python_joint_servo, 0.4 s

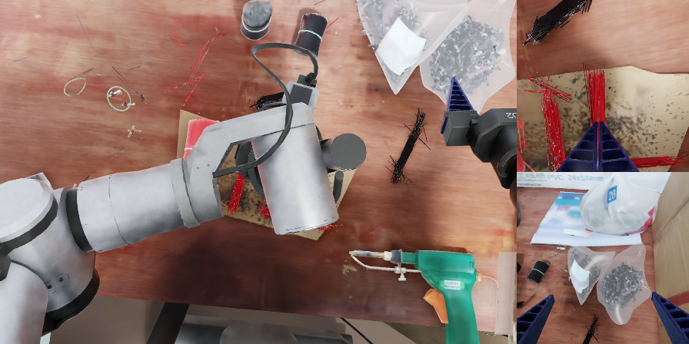R joints -10 -8 -7 -138 -15 87 -93, 436 -223 226, 80 12 -59, 15 -99 0, 103. L joints -51 19 -56 -89 38 91 31, 329 8 24, 14 -2 -99, -17 -99 0, 4. Camera 237 55 867, 10 -2 -99, 11 -99 3
right.servo_j([-0.181, -0.136, -0.129, -2.417, -0.265, 1.524, -1.622])
right.gripper.move(0.103)
left.servo_j([-0.883, 0.329, -0.985, -1.561, 0.662, 1.586, 0.539])
left.gripper.move(0.004)

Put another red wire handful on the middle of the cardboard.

left.servo_j([-0.899, 0.342, -0.979, -1.592, 0.681, 1.612, 0.538])
left.gripper.move(0.028)
